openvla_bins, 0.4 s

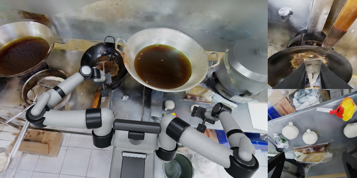R 425 176 992, 8 32 94, -92 -35 19, 89. L -194 -38 1029, -6 25 97, -98 15 -10, 19. Camera 1185, 1 -51 -86

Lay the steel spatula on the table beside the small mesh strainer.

112 127 150 127 125 139 97 99 133 118 132 124 116 0
